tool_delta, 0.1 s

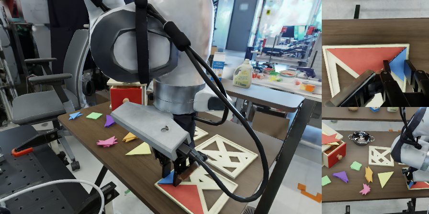R 35 298 302, 0 100 0, -73 0 69, 28. Camera 318, 2 41 91, 100 -4 0

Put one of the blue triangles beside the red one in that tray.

R500500500500500500515
